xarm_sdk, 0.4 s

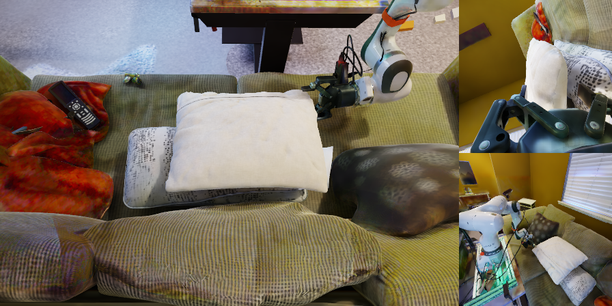R 391 43 166, 16 -99 -2, 38 8 -92, 88. Camera 982 -187 982, -45 0 -89, 0 100 0
arm.set_servo_cartesian([390.6, 42.8, 166.3, -91.0, 22.6, -171.1])
arm.set_gripper_position(845)

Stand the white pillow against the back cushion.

arm.set_servo_cartesian([390.2, 34.1, 168.1, -93.3, 22.2, -172.4])
